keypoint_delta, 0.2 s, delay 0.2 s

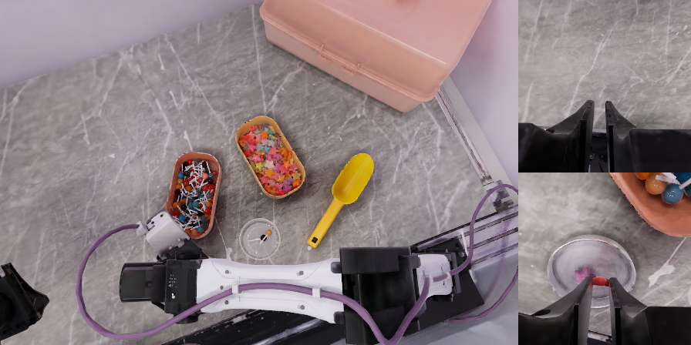R -132 714 -31, -21 96 20, 74 2 67, 17. L -388 598 -77, -15 93 34, 92 0 40, 13. Camera 752, -1 97 24, 100 1 0

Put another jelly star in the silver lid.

R500504500505500506496499496 L500500500496500499504500502
